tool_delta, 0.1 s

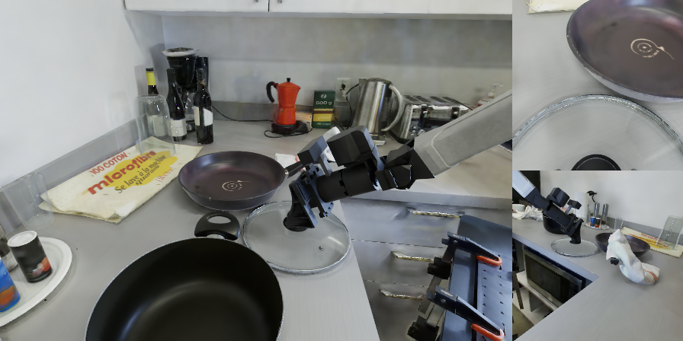R 99 367 499, -73 55 40, 48 0 88, 68. Camera 419, 1 45 89, 100 -2 0

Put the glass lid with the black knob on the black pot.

R500500500500500500459
